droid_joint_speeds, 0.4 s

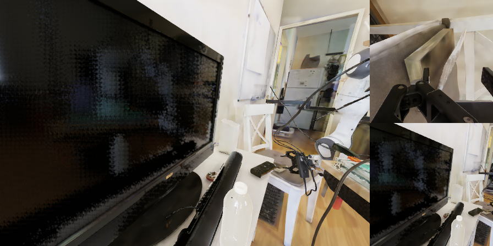R joints -100 77 5 -93 133 126 -78, 632 66 -62, 72 52 -46, 43 18 88, 72. Camera -347 527 403, 94 22 -24, 24 -97 3

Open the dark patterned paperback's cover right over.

[0.05, 0.03, 0.02, 0.09, 0.03, 0.07, 0.03, 0.19]
